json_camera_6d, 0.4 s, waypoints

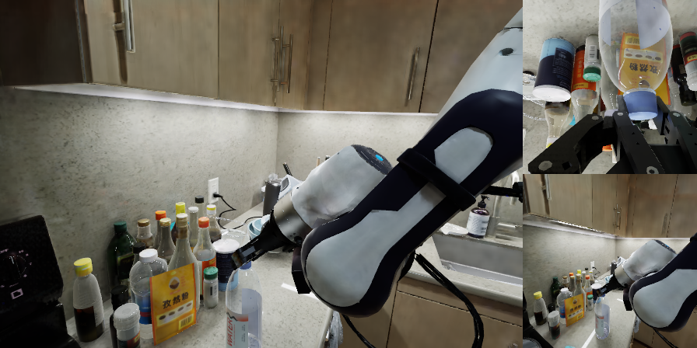R -41 182 535, -57 59 58, -63 14 -76, 30. Camera 543, 4 -98 -22
{"arm": {"position": [-0.041, 0.182, 0.535], "rotation": [0.529, 0.797, -0.292, -0.632, 0.141, -0.762], "gripper": 0.030}}

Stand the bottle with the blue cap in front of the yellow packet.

{"arm": {"position": [-0.039, 0.180, 0.535], "rotation": [0.514, 0.806, -0.292, -0.647, 0.140, -0.750], "gripper": 0.000}}
